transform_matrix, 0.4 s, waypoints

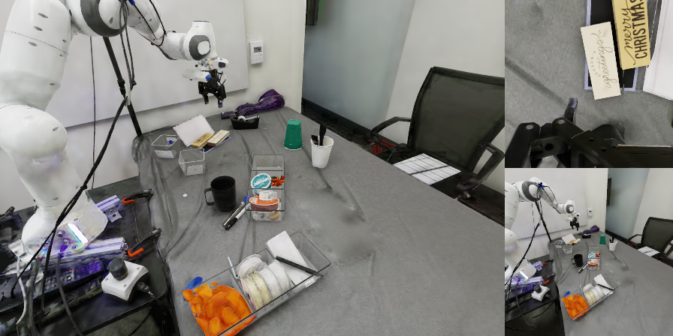R 580 404 190, 0 1 -100, -43 90 1, 83. Camera 247 -725 626, 34 75 -57, 89 -45 -6
matrix: -0.902 -0.432 -0.003 0.580 -0.432 0.902 0.014 0.404 -0.003 0.014 -1.000 0.190; gripper: 0.083

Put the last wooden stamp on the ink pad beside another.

matrix: -0.905 -0.425 -0.006 0.581 -0.425 0.905 0.004 0.404 0.004 0.006 -1.000 0.192; gripper: 0.084
